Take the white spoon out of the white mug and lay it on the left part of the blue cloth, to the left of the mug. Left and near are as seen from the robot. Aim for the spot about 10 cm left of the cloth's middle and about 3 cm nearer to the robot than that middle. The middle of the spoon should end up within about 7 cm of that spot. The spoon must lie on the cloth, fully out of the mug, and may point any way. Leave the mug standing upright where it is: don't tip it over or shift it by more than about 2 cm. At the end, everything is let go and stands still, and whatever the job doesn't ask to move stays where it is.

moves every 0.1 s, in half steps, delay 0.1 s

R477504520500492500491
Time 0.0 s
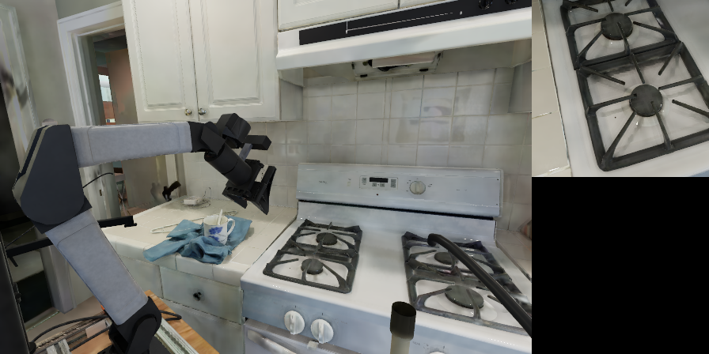C512 R494559408548567557575502434074

R457506542502482499491
R459506540502484499500
R453512547502482499493
R451520548500482500489
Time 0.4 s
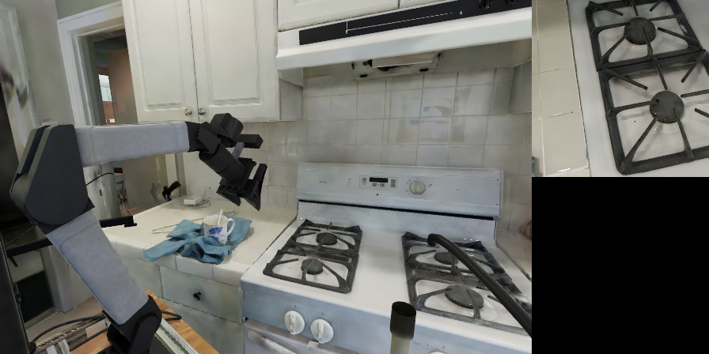C512 R488558415543565563581502442056

R441528558500480500500
R457532540498488501500
R464540539495490503490
R462548543493488502491
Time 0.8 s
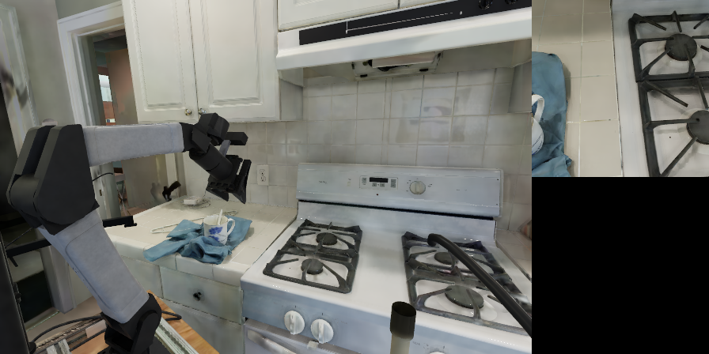C512 R478557424535561571589502454046

R454554557493484502500
R462554545491488504500
R466556544491490504490
R463556548491488502490
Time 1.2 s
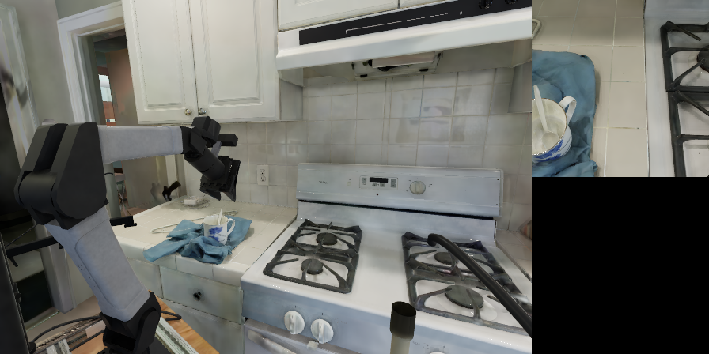C512 R470559432528561575593502464037

R456558558493484502500
R464554546491488502500
R472552540494490500500
R475546536494490500500
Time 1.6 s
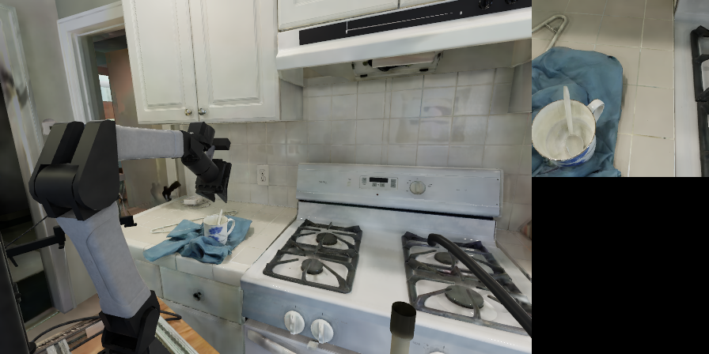C512 R464562439522561577596502472038

R474546538494490500500
R475550534492490500500
R480544527492492500500
R485538523494492500500
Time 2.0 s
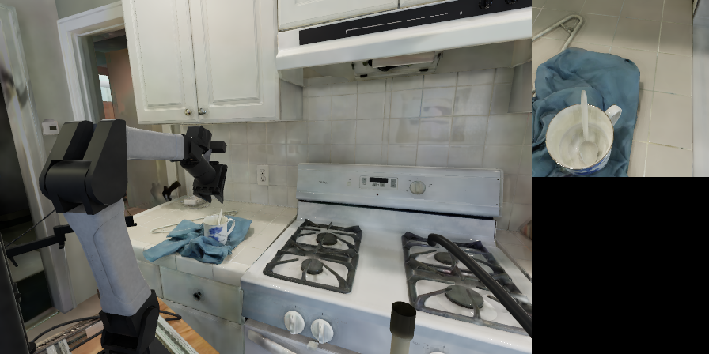C512 R460564444518560578597502477038

R488534519494494500500
R488534519494494500500
R486534519492492500500
R484534520492492498500
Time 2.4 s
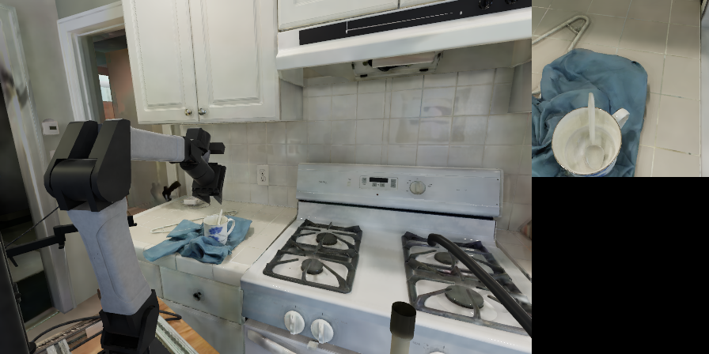C512 R459566446516560578598502479038

R486530519494492498500
R491526516494494498500
R497522512494496498500
R497524510494496498500
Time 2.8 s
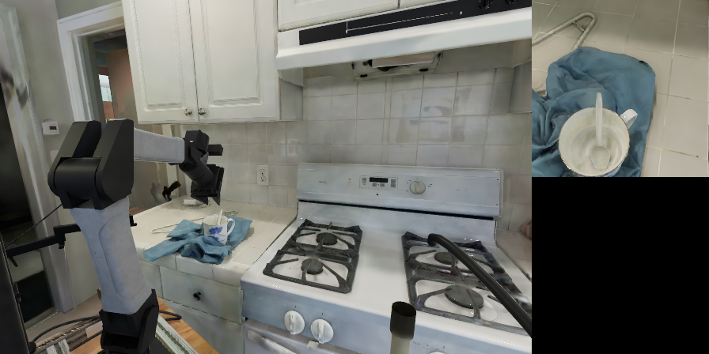C512 R458567447515560578598502480038

R497522510494496498500
R497522510494496498500
R496520507494496500500
R497512503
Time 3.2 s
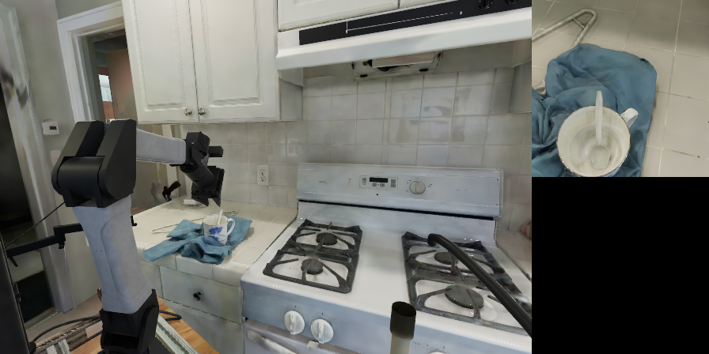C512 R458569448514562577598501481038

hold
hold
hold
hold
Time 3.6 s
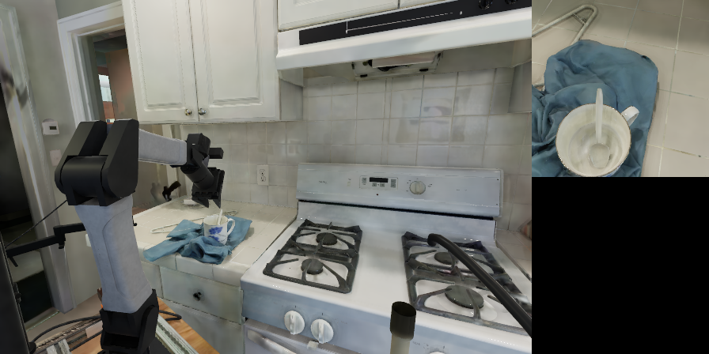C512 R458569448514562577598500481038

hold
hold
R498500520511500499500
R500500542521500498500
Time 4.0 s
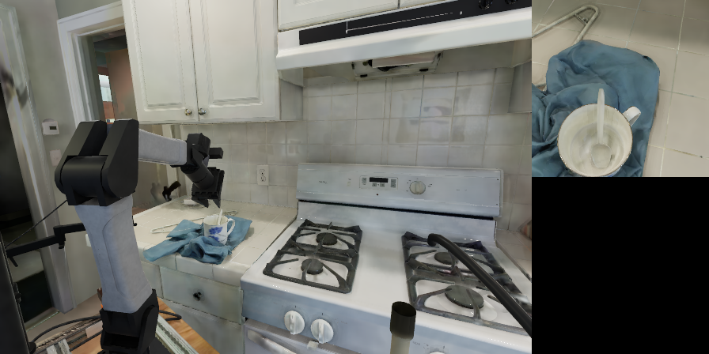C512 R457569449514562577598501482038

R498504570534500497500
R500516585540502499500
R498526591544502500500
R501522596548502501500
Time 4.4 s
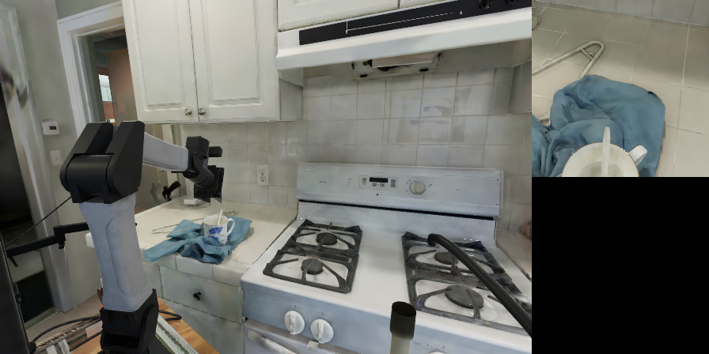C512 R457570461514547587599501484038

R501506569539504501500
R500498571543504502500
R501496575548504501500
R502504557539504503500
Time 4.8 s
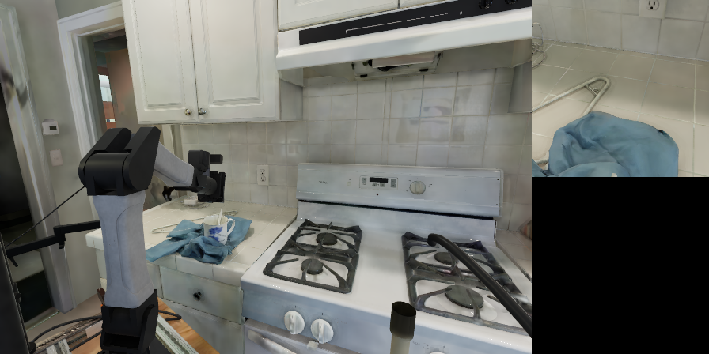C512 R457571475514526596599502485038

R502522551528504504500
R502522551524506505500
R501514540519506506500
R501522532513506506500
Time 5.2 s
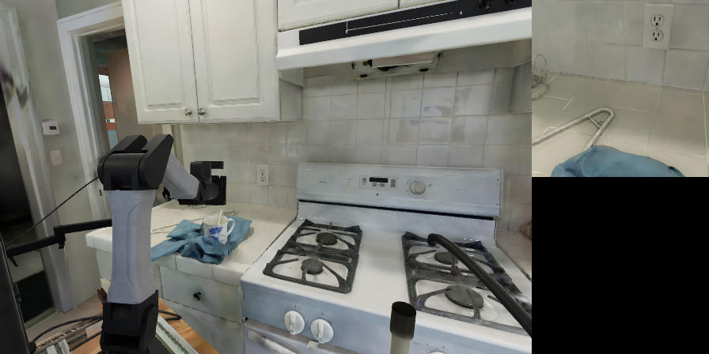C512 R456578482513519597599503487038

R505514526511506505500
R508502521511506505500
R509512513509506505500
R507518506507506506500
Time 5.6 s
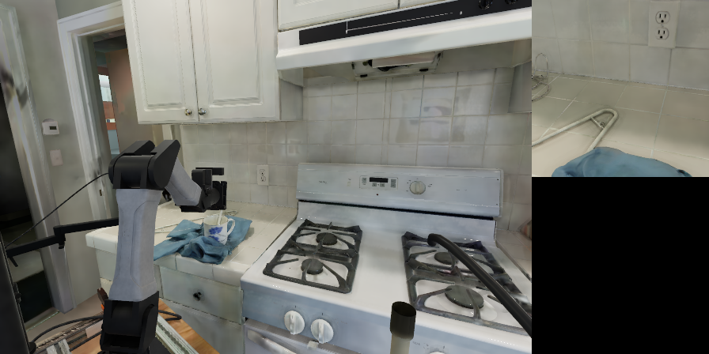C512 R456579485512516598599503487038

R505518504505506506500
R506528500502506507494
R506532495500506506494
R506534493500506506500
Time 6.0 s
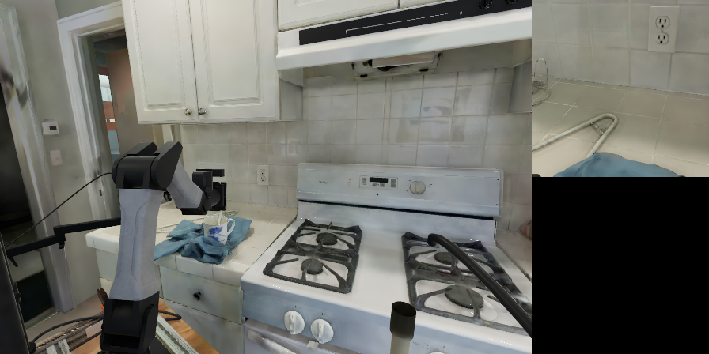C512 R457580486512513598599503487030

R505534491498506506500
R505540489498506508500
R503546488496506507500
R504546487494506507500
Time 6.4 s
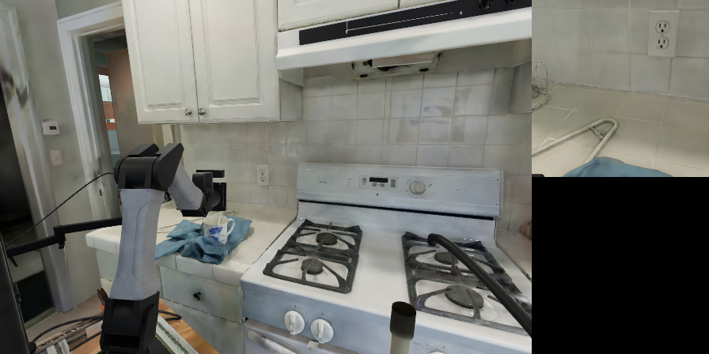C512 R457580487513511599599504487031

R504546487494506507493
R504542485494506507493
R504538487496506507500
R504538487494506507500
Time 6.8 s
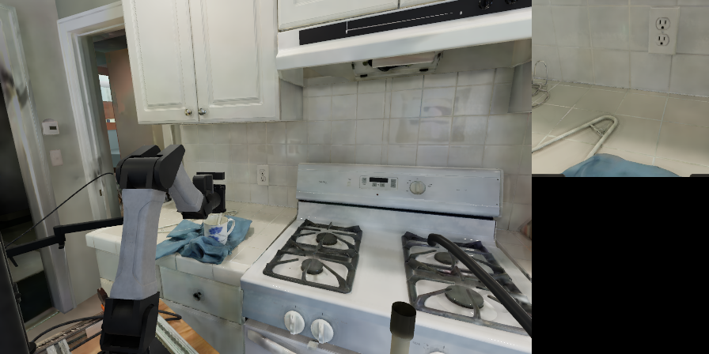C512 R457582487513512599599504487025

R504536487494506507500
R504534485494506507500
R504536485494506507500
R506532487494506507500
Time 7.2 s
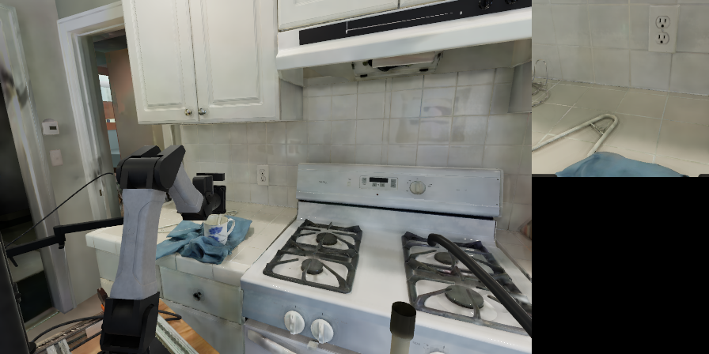C512 R456584486513513598599505487025

R506518493497506503500
R505506497
R504498499
hold
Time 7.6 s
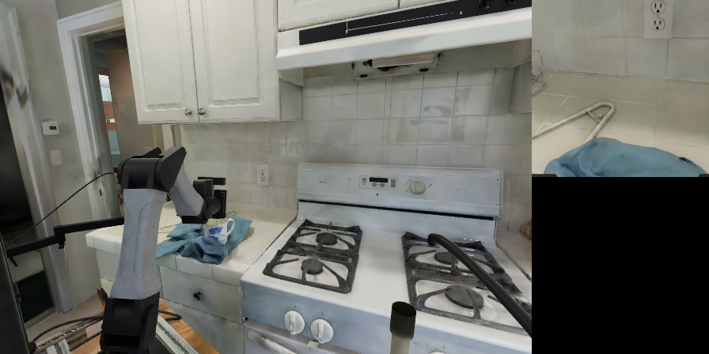C512 R457587485515515598599506484025

hold
hold
hold
R498500499500500500495
R500500500500500500495
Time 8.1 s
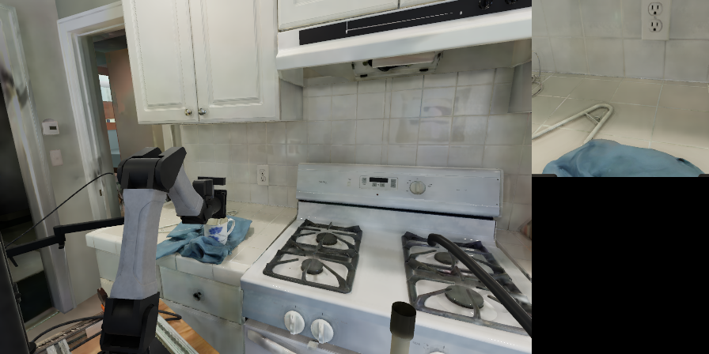C512 R457587485515514598599506484021

R500498500500500500495
R500498500500500500495
R500498500500500500495
R500498500500500500495
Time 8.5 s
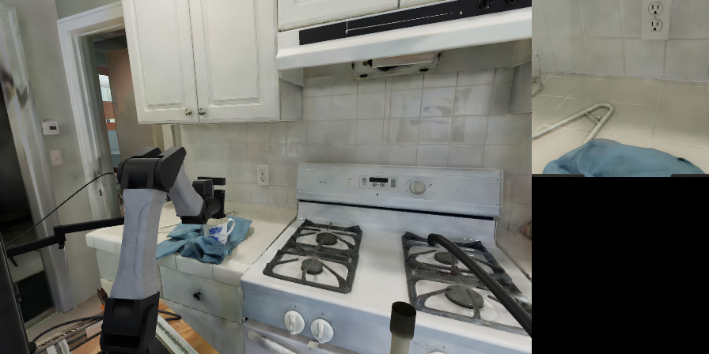C512 R457587485515514598599506484012

R500498500500500500495
R500498500500500500495
R500498500500500500495
R500498500500500500495
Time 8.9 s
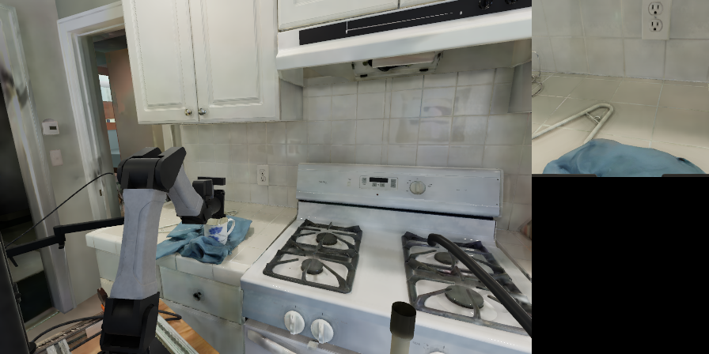C512 R457587485515514598599506484006

R500498500500500500495
R501482502500500500509
R503466505
R504434509
R504402514
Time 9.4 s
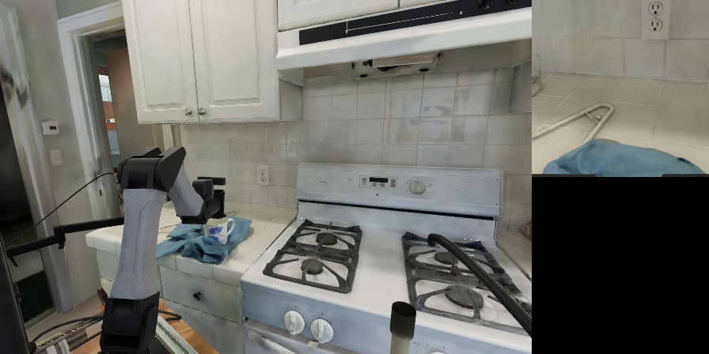C512 R457586486515516597598506484006

R506366514
R505340512
R506336508
R505350504
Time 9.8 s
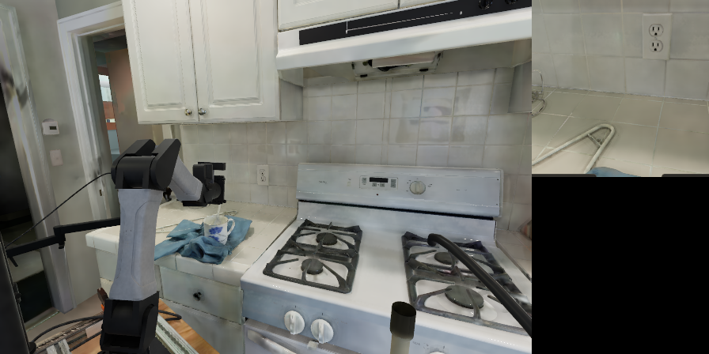C512 R458568490515512598599506484006

R504406495
R504454487491500502500
R503488482489500501500
R502492486491500502500
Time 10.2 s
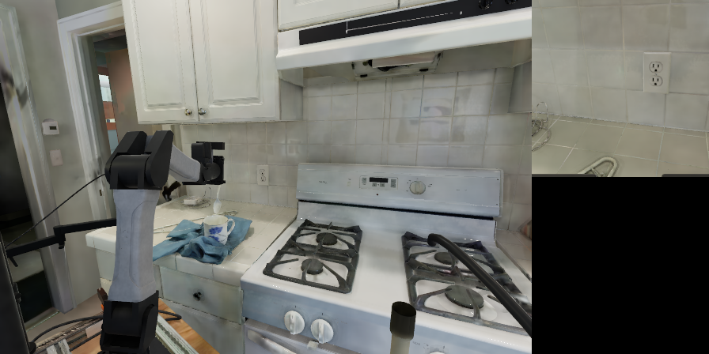C512 R458558491515513598599506484006

R503480488
R503474490
R502470492
R499464496
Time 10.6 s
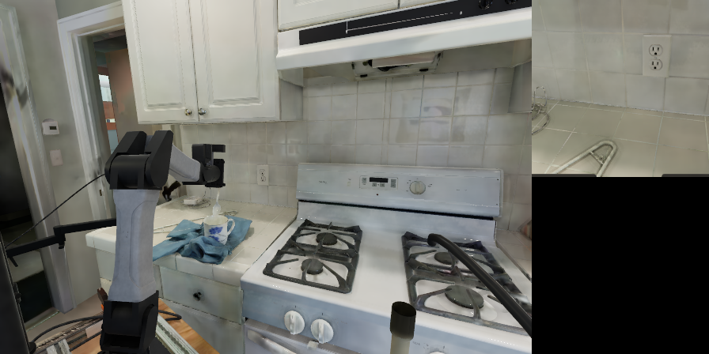C512 R458560489515517597598506484006

R499466498506498500500
R498476499
R498494501
R499508502
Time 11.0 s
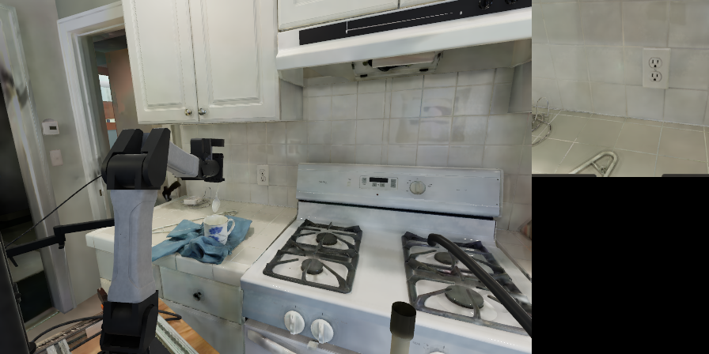C512 R458554489515514598599506484006

R499512502
R499512502
R499510502
R499510502
R499510502
R499510502
R499510502
R499510502
R502510501
R502510501
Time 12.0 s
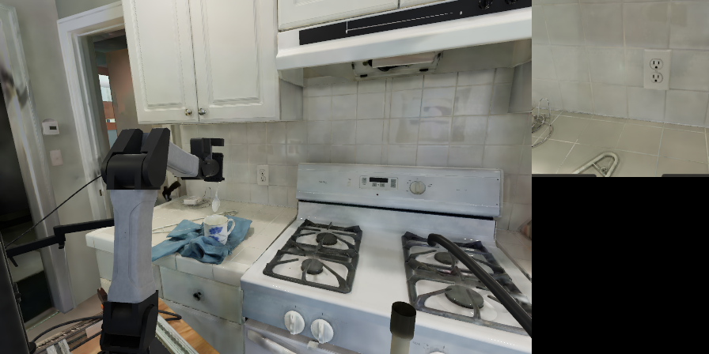C512 R457554489515514598599506485006

R502510501
R502510501
R502508501
R481510509491502502500
R457512519484502504500
R433520528477504506500
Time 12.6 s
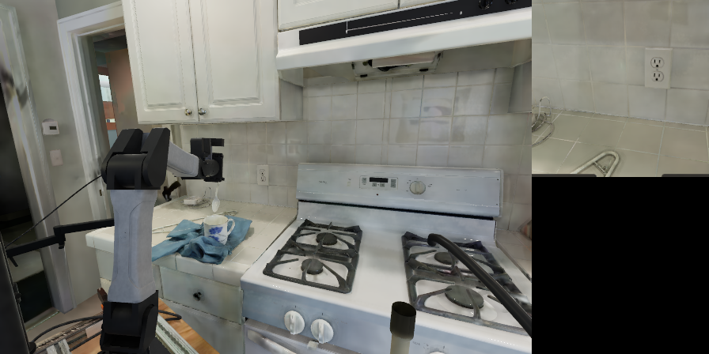C512 R455555491514517598599507485006

R417528534473506507500
R426538526472508504500
R439556522467512505500
R450568521465514504500
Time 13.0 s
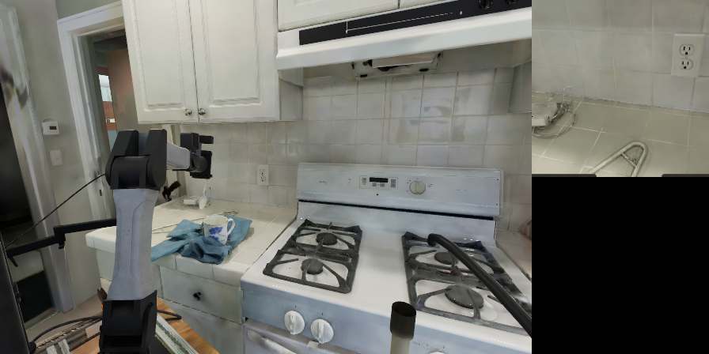C512 R441557497511527596599509486006

R452568521465514504500
R455576520466514503500
R447580518466512503500
R449578516466512503500
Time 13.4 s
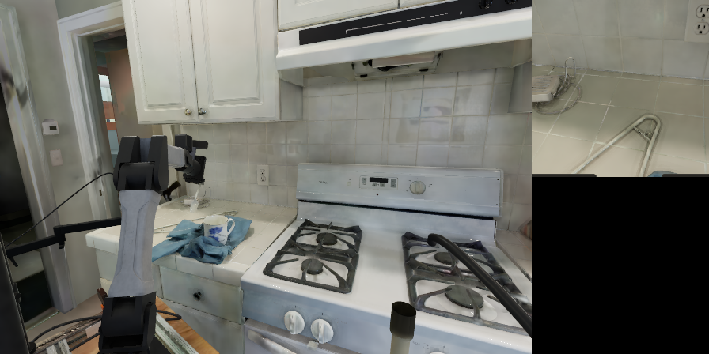C512 R434565501512539591598510483006

R454584516466512503500
R461590514466512503500
R471580506470512502500
R476584503471512500500
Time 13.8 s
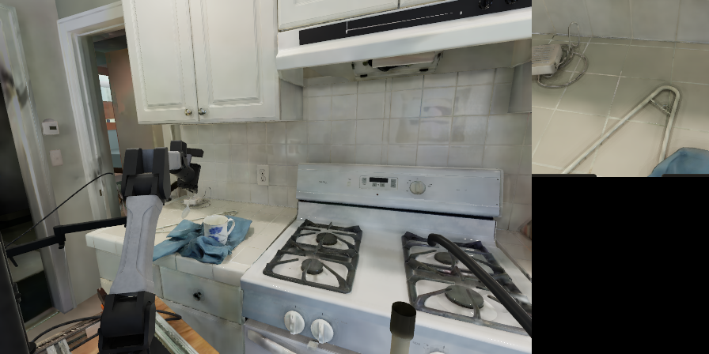C512 R426575506512552585597511479006

R479584502471510500500
R482580503480508498500
R486578498485506496500
R494572498489506495500
